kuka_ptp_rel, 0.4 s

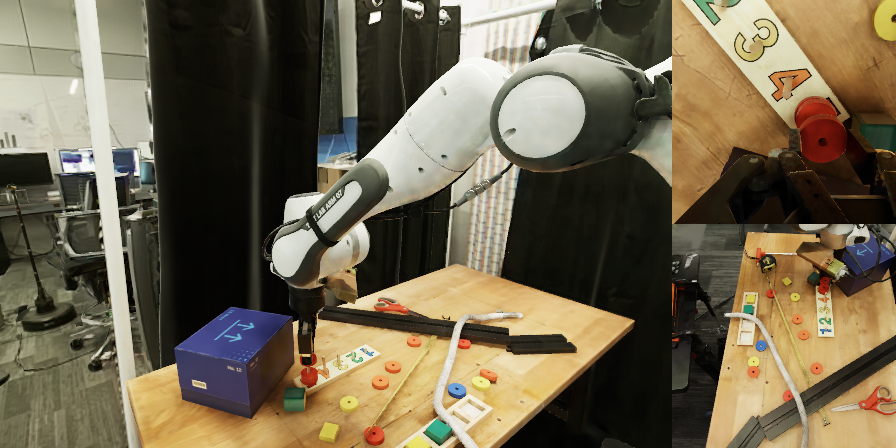R joints 6 39 -3 -95 4 135 -44, 691 40 78, 1 0 -100, -70 71 -1, 35. Camera 143 480 537, 70 -67 -24, -70 -71 -2

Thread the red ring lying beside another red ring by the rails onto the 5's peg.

PTP_REL {A1 -0.12, A2 -0.04, A3 0.09, A4 -0.31, A5 -0.06, A6 0.24, A7 0.00}
GRIP(24.6)
